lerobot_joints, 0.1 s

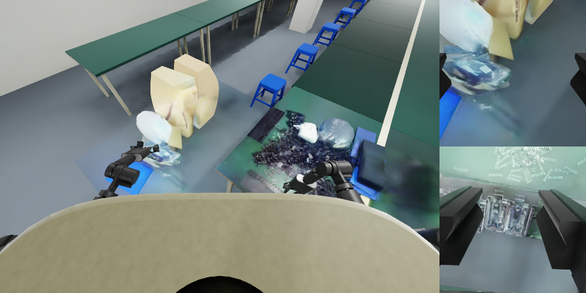R joints -93 67 88 -90 23 87 33, 367 -418 43, -1 1 -100, -52 -86 0, 38. L joints -81 -91 104 -100 20 45 -20, 608 416 186, 75 2 -66, 1 -100 -3, 78. Torso joints 309. Base. Camera 120 0 936, 54 0 -84, 0 -100 0
{"right_j1.pos": -93.1, "right_j2.pos": 66.9, "right_j3.pos": 88.1, "right_j4.pos": -90.2, "right_j5.pos": 23.5, "right_j6.pos": 86.8, "right_j7.pos": 33.0, "right_grip.pos": 49, "left_j1.pos": -81.0, "left_j2.pos": -90.7, "left_j3.pos": 104.1, "left_j4.pos": -100.3, "left_j5.pos": 19.5, "left_j6.pos": 44.9, "left_j7.pos": -20.3, "left_grip.pos": 100, "t1.pos": 309.0, "forward.pos": 0.0, "left.pos": 0.0, "turn_left.pos": 0.0}

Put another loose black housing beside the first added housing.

{"right_j1.pos": -86.2, "right_j2.pos": 71.4, "right_j3.pos": 86.5, "right_j4.pos": -80.4, "right_j5.pos": 19.3, "right_j6.pos": 83.7, "right_j7.pos": 22.8, "right_grip.pos": 51, "left_j1.pos": -81.0, "left_j2.pos": -90.7, "left_j3.pos": 104.1, "left_j4.pos": -100.3, "left_j5.pos": 19.5, "left_j6.pos": 44.9, "left_j7.pos": -20.3, "left_grip.pos": 100, "t1.pos": 309.0, "forward.pos": 0.0, "left.pos": 0.0, "turn_left.pos": 0.0}
